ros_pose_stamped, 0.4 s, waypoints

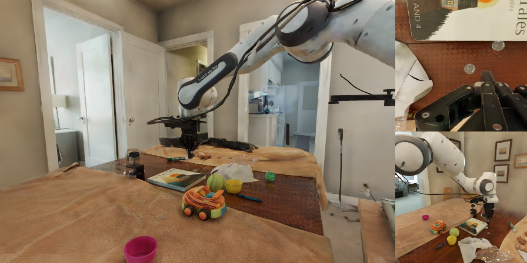R 742 -117 75, 1 -6 -100, 100 9 0, 0. Camera 193 556 289, 60 -79 -12, -80 -60 -1
pose: {position: {x: 0.7422, y: -0.1169, z: 0.0746}, orientation: {x: 0.676, y: 0.736, z: -0.019, w: 0.021}}
gripper: {position: 0.0000}

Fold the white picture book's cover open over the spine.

pose: {position: {x: 0.7595, y: -0.1252, z: 0.0650}, orientation: {x: 0.673, y: 0.739, z: -0.020, w: 0.017}}
